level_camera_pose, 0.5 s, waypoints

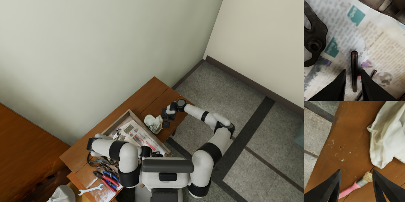R 105 1110 511, 0 100 0, -98 0 21, 43. L -50 1224 246, 0 100 -1, -12 -1 -99, 21. Camera 1244, -1 86 51, 100 1 0
R526778378500600500402500521043 L487806311500600499488499401021

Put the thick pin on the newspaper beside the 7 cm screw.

R526778378500600500402500521044 L488806311500600499487499401000
